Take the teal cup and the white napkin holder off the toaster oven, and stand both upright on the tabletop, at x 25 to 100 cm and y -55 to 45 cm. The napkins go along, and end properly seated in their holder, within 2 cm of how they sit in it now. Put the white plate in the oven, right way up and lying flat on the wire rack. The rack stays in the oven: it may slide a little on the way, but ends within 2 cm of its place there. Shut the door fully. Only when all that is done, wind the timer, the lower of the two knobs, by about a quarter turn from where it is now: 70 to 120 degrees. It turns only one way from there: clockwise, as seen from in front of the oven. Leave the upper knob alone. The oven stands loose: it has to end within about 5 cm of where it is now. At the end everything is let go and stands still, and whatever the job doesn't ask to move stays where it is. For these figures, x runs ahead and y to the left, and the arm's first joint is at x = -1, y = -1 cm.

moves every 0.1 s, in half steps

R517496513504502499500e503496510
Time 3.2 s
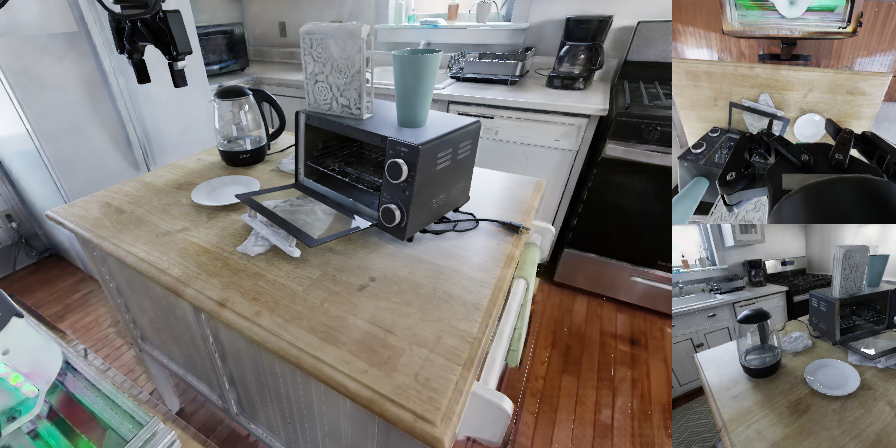C532 R430534402500600500413500550087e369452300

R566482546515510497500e514488539
R647462586530522493500e531478579
R741442614546536489500e561470621
R704456589535528494500e558474606
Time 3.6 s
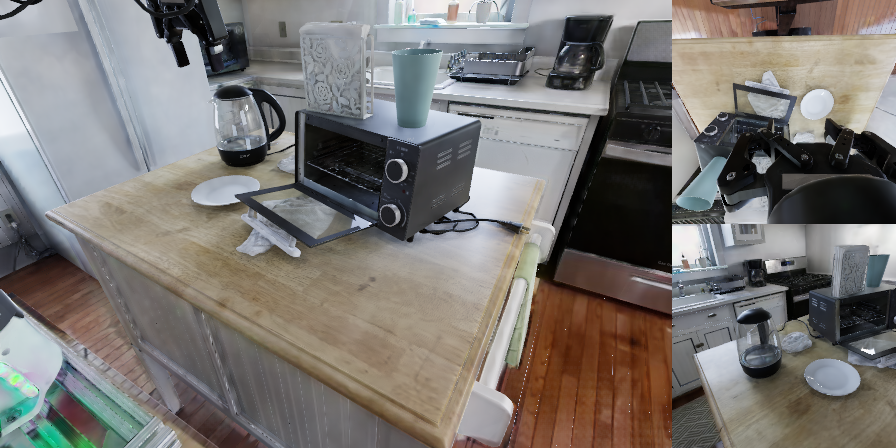C532 R449528412507599515420496560087e371450307

R765454579539532489500e590478623
R826448557543540478500e618488627
R762456539533532481500e598494597
R802456500532536476500e620504593
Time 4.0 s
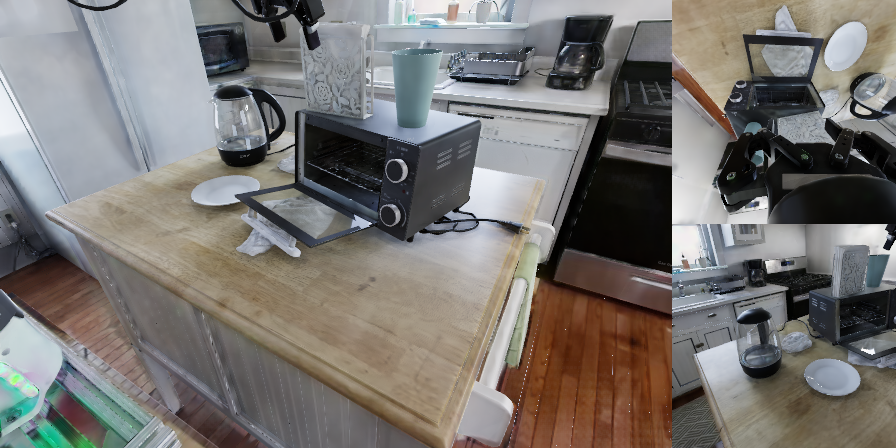C532 R486522418520593531431491572087e382447321

R703472500523522483500e588506562
R738464473525528477500e598514557
R735464449524530475500e600520546
R706468446521526477500e589520537
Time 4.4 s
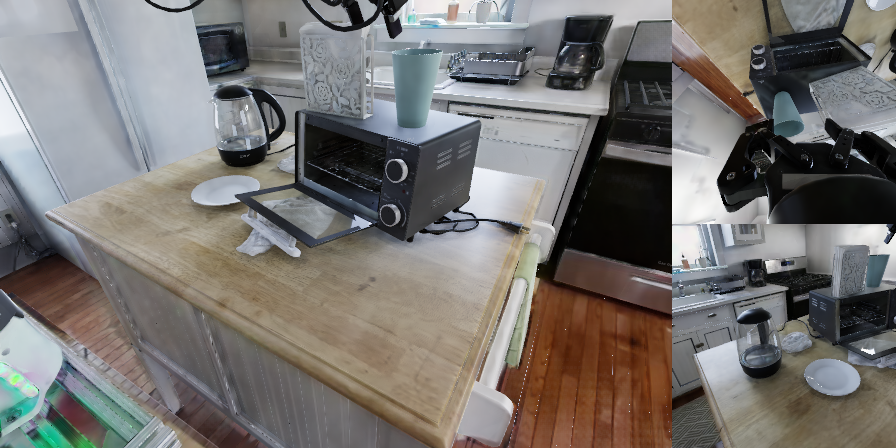C532 R524517412537585538444488582087e396449330

R636482463511516485500e563516526
R572488490506506491500
R527488510
R509486513
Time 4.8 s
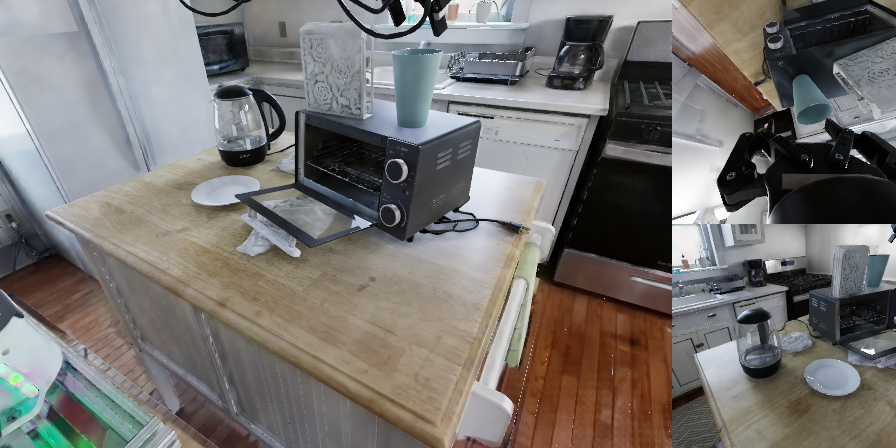C532 R536517407543582537448488585087e402450332

R507488510
R506490508
R505492506
R505496504
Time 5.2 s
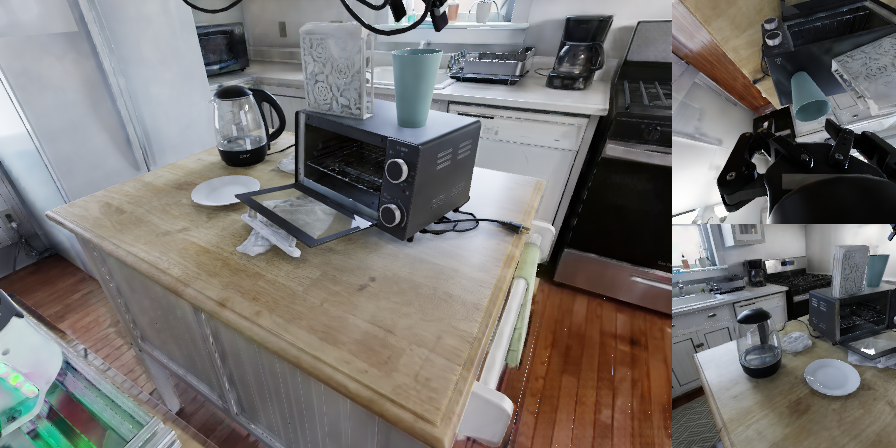C532 R536515408544581539448488584087e402450332

R504500502
hold
hold
hold
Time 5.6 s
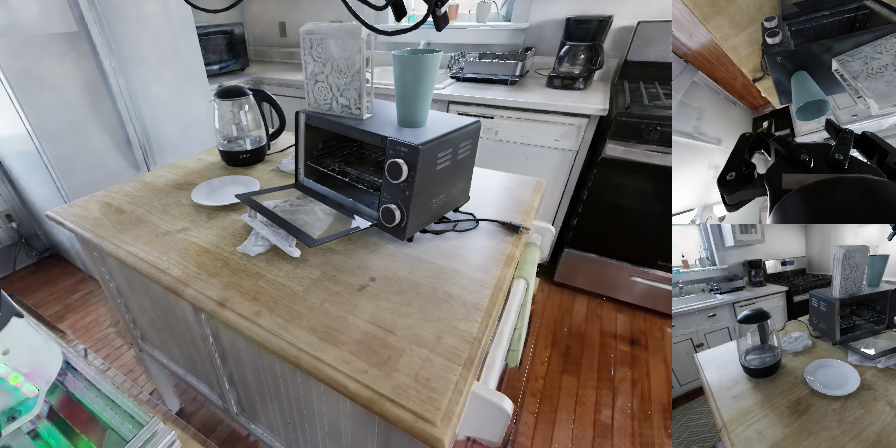C532 R537515409544581539447488584087e403450333

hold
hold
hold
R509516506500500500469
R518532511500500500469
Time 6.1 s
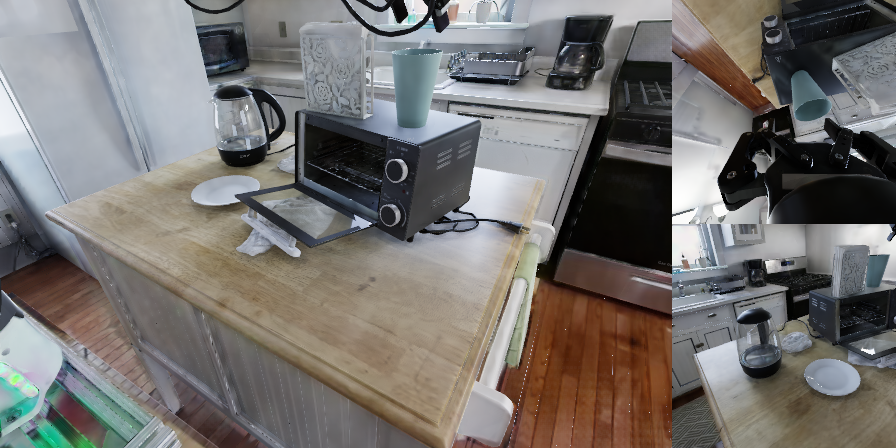C532 R537515409544581539447488584086e403450333

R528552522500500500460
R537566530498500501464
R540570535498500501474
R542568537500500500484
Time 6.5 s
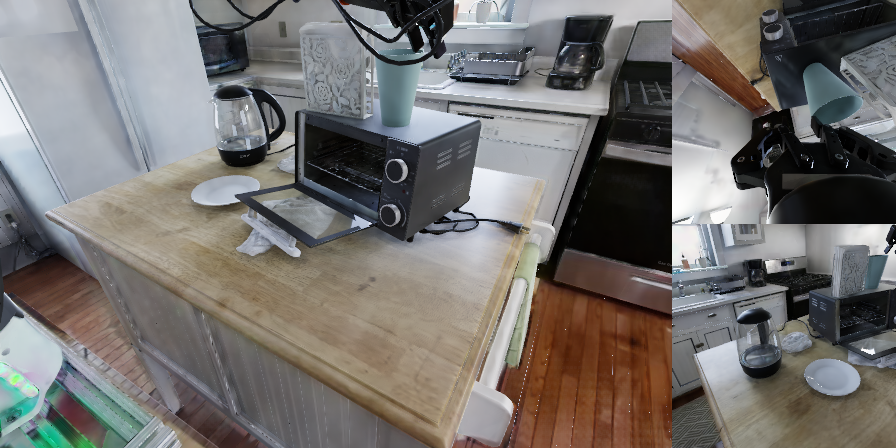C532 R542524412544581539448488584042e409453337

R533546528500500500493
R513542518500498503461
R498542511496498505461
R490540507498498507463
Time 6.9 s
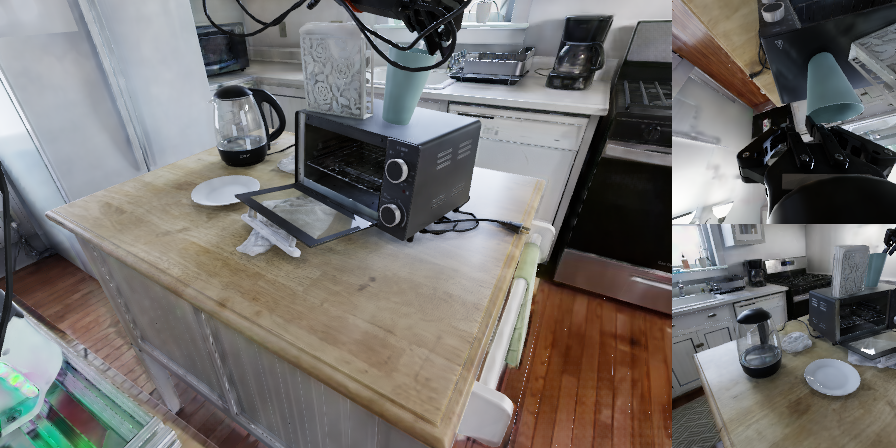C532 R546525414546579540448488585022e413455339

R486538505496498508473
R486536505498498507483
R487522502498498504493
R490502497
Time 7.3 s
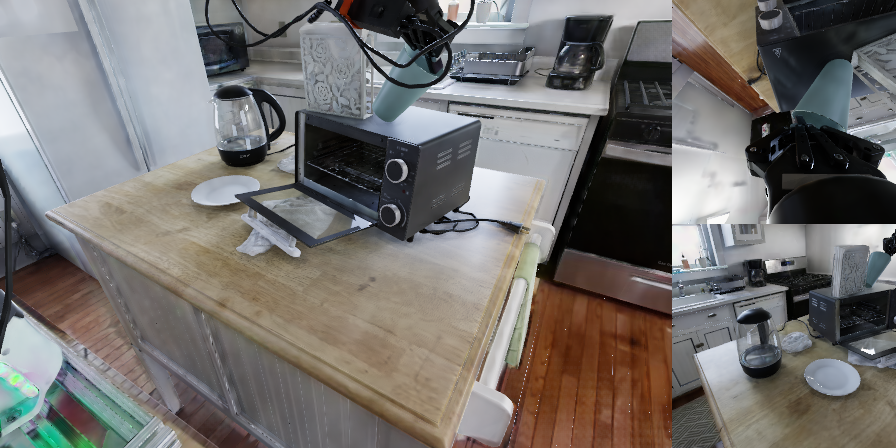C532 R545531416543581539448488584000e414456340

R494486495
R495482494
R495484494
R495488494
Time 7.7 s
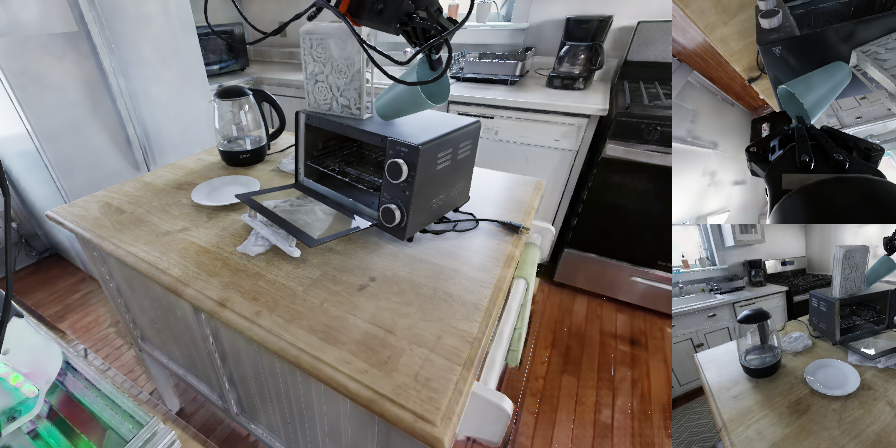C532 R545530416544581539447488584000e414456340

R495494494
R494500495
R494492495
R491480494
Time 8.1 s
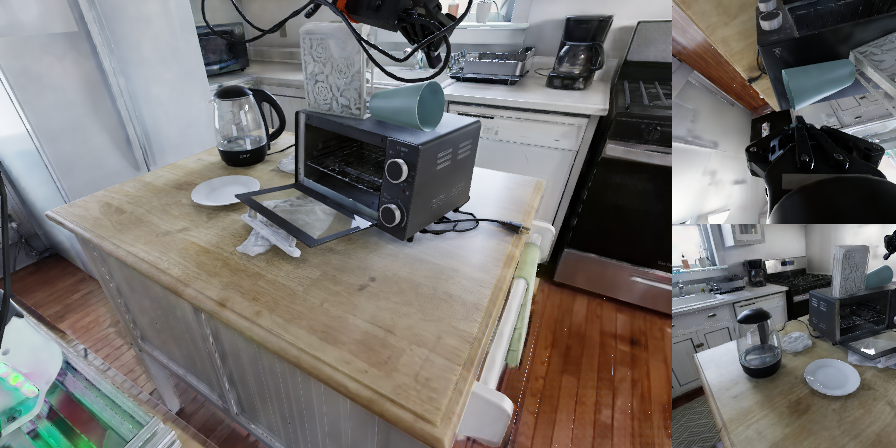C532 R544529415544581539447488584000e413455339

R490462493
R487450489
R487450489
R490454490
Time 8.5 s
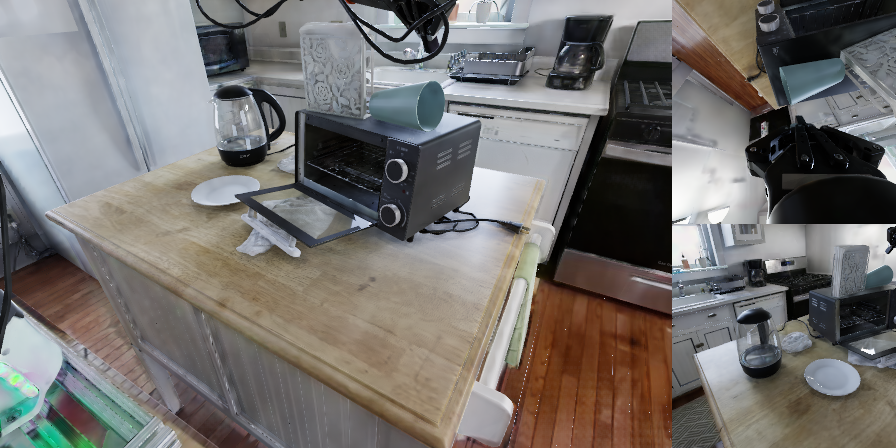C532 R542522414543581541447487583000e410453337

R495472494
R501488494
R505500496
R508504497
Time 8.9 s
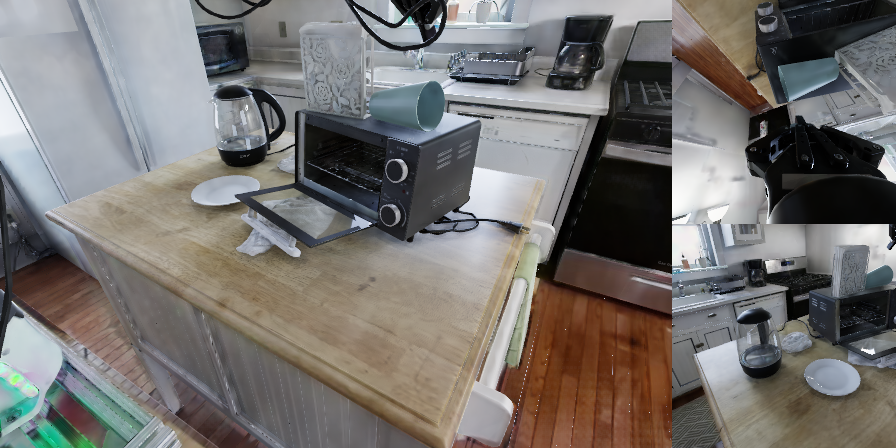C532 R541519414543580541446486583000e408453336

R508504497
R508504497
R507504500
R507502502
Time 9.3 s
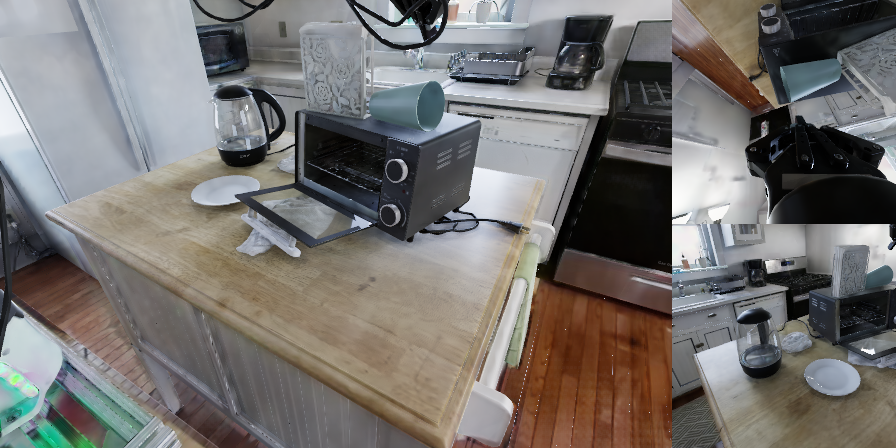C532 R541519413543581540447488584000e408453336

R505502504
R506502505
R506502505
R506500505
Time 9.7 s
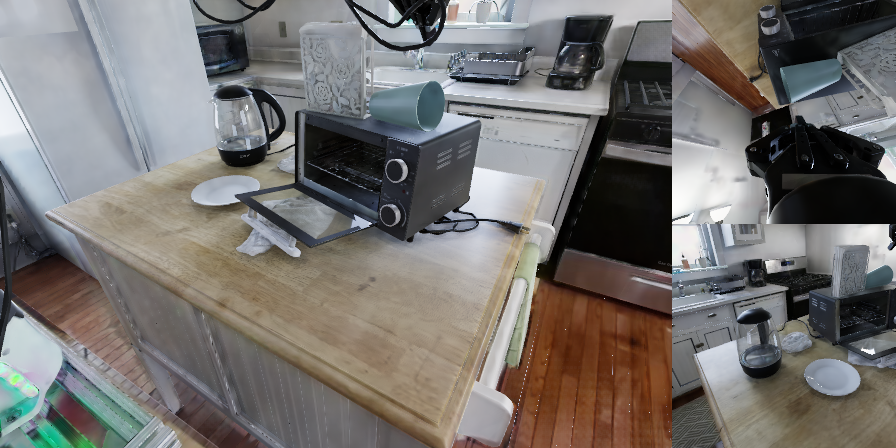C532 R541520413543581539447488584000e408453336

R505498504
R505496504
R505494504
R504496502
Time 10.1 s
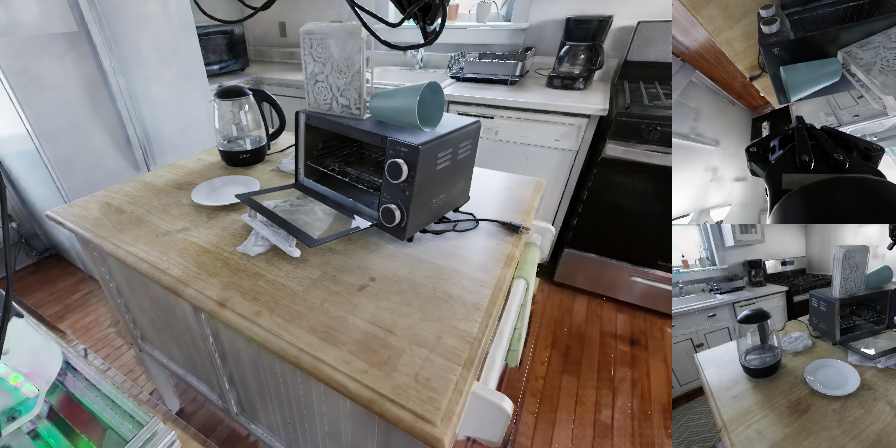C532 R542520414544581539447488584000e409453337

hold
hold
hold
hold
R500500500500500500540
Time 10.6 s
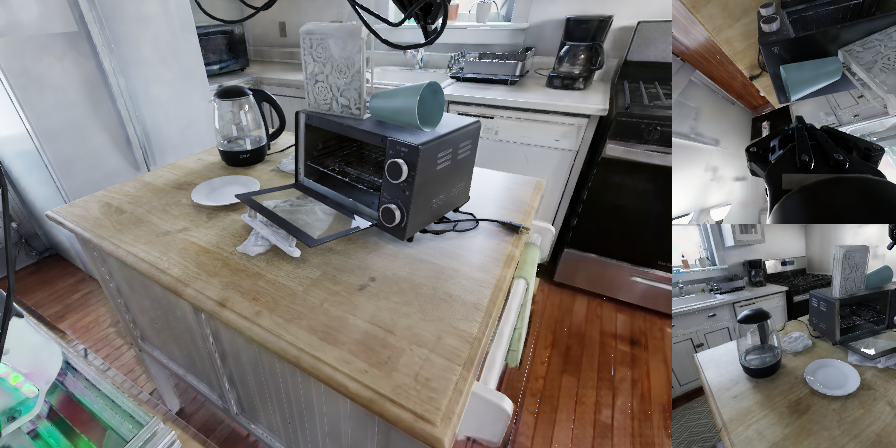C532 R542520414544581539447488584001e409453337

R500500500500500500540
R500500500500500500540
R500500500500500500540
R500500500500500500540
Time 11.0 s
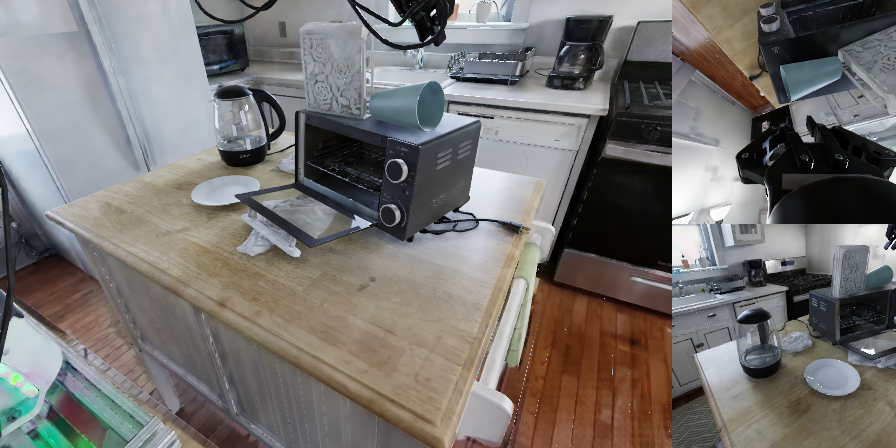C532 R542520414544581539447488584035e409453337

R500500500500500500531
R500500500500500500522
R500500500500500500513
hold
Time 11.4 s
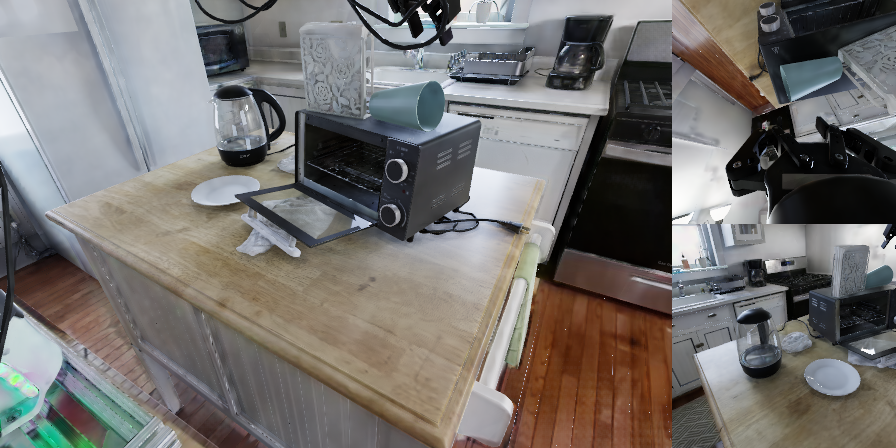C532 R542520414544581539447488584062e409453337

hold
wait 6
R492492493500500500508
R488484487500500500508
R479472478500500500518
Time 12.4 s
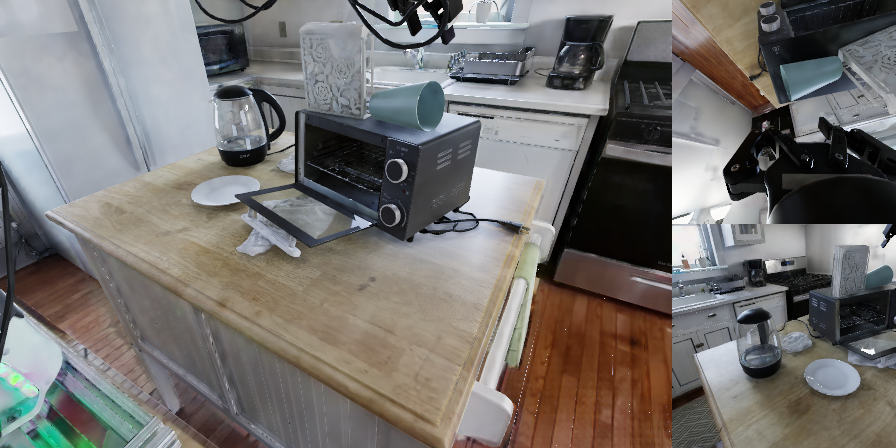C532 R542519413544581539447488584070e408453337

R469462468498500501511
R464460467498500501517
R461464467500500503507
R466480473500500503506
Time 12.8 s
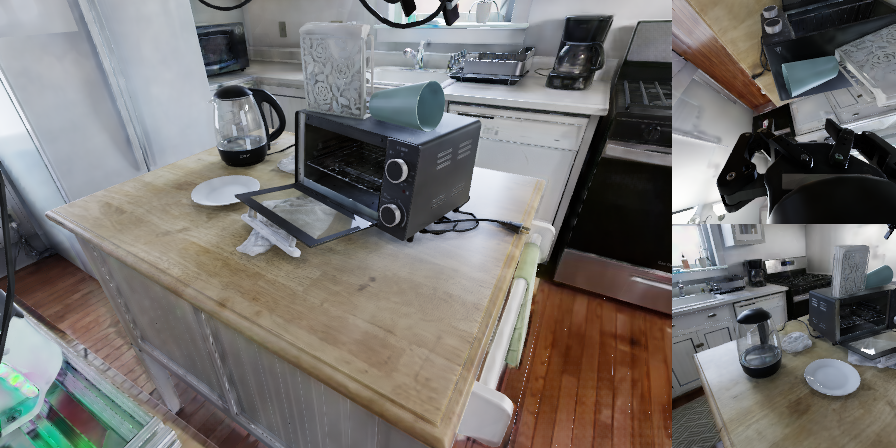C532 R541514411544581539448488584088e406452335

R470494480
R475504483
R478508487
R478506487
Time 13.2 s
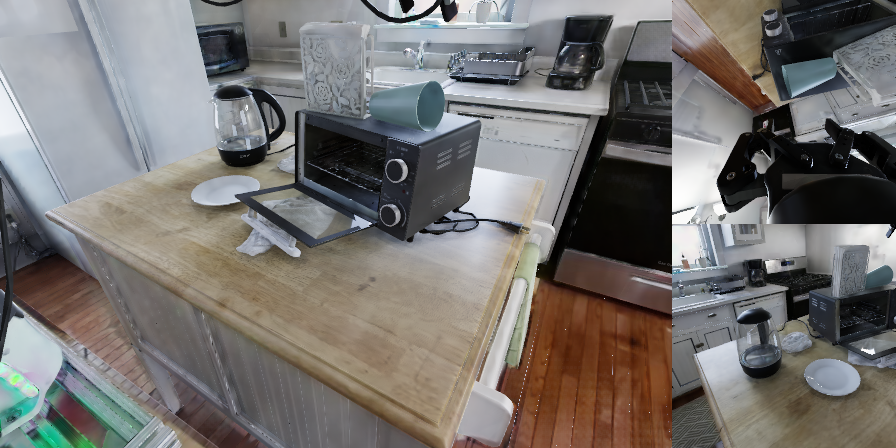C532 R539512410544581539448488584088e405451334

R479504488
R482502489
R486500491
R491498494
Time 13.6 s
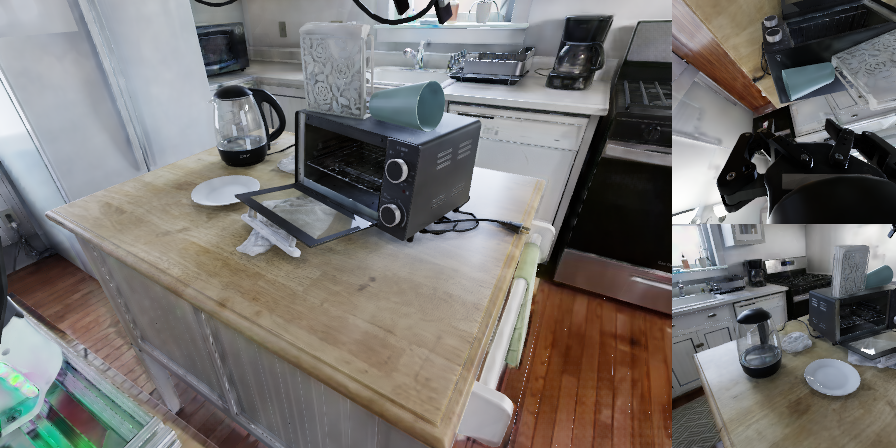C532 R537513408543582539448488584088e403451333

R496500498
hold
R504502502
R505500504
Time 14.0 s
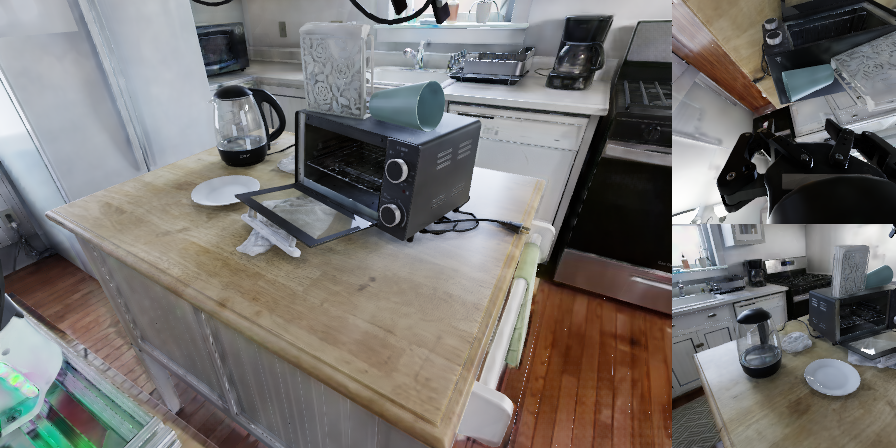C532 R536513408543582539448488584088e402450332

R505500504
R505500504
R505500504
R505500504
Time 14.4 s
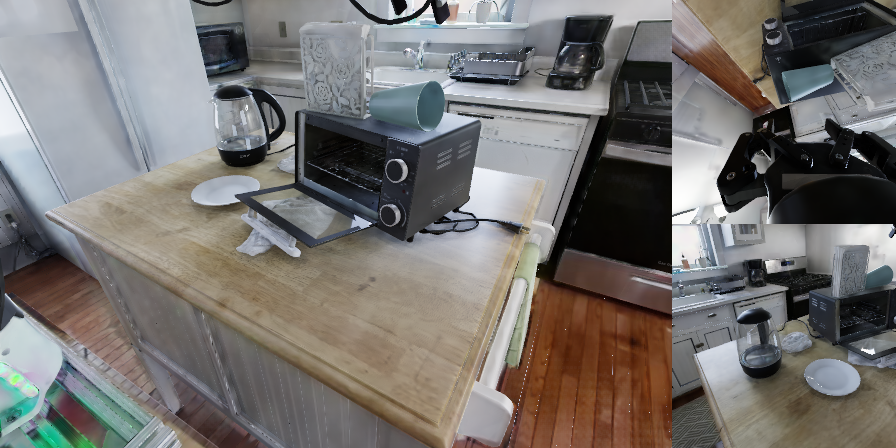C532 R536513408543582538448488584088e402450332

R505500504
R507500502
R507500502499498498500e505502504
R509500509496492498500e510504507
R512502513492484499500e519506513
R517502523486472498500e530510518
R518504529479460498500e540516525
R522506536475452496500e551520532
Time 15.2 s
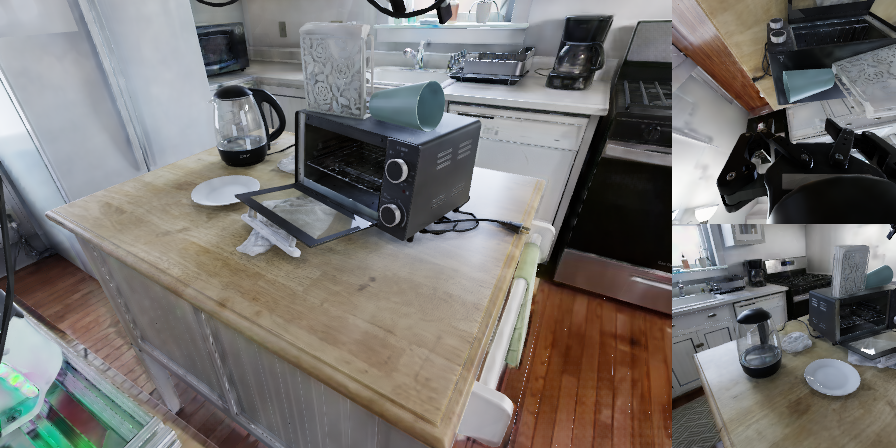C532 R537514410539584538438494578088e405451334

R525508538470442497500e560526538
R528510542468436496500e568532542
R527512544468428496500e574540547
R527514544468422496500e578546549
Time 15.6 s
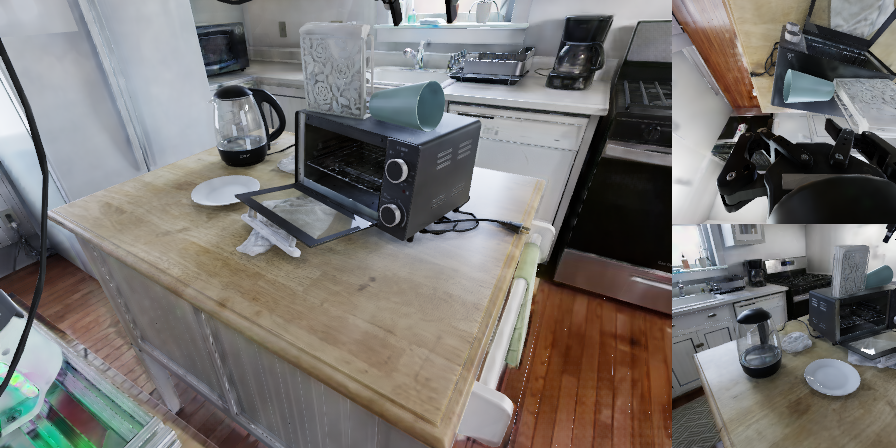C532 R539516415529589535417505556088e413455339

R525518544466418498500e582552551
R521518542467414499500e583558553
R517520540469412498500e583564553
R513520535473410500500e582568551
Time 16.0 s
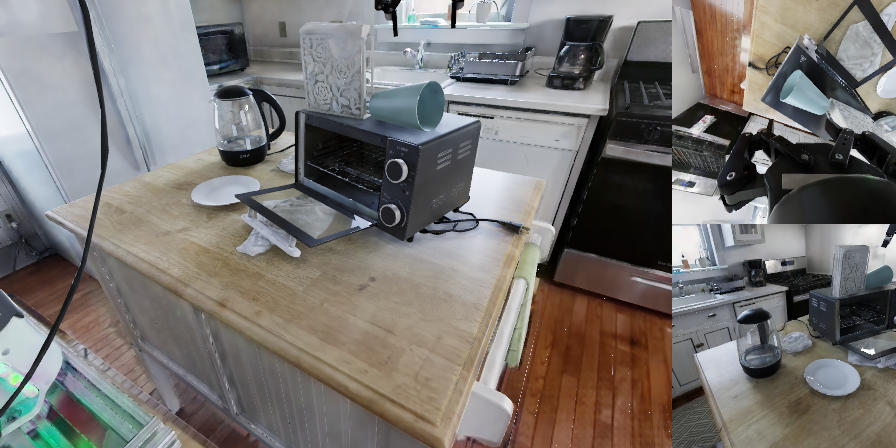C532 R539520419516595528402511517088e422461345

R510522530476410500500e578572549
R505522524478412504500e575576549
R501520522481414504500e570578545
R497520517484418505500e566578543
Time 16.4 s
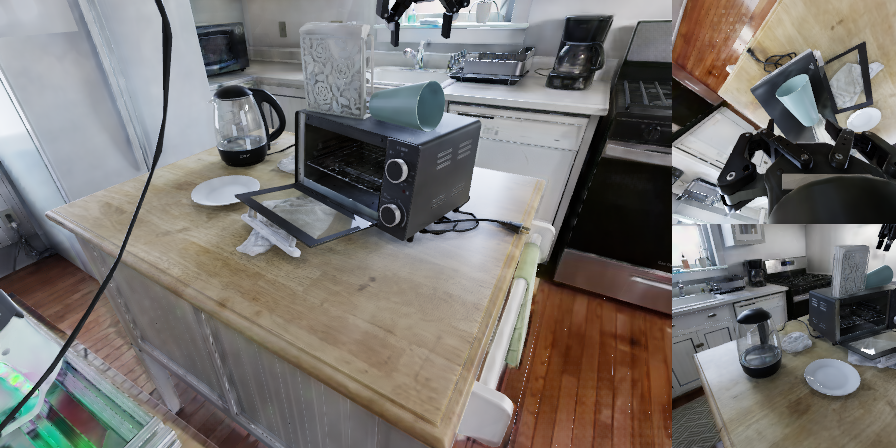C532 R538524421502598521403507475088e431470351

R496518515486422505500e560576538
R494516512489430505500e553572536
R493512510491438504500e547566530
R494510509495446504500e538558524
